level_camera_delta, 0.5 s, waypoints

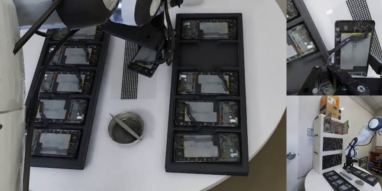R -70 802 658, -1 100 1, -88 -1 48, 71. Camera 864, -10 83 54, 99 12 0

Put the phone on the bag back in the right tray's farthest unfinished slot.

R587493501499580498477
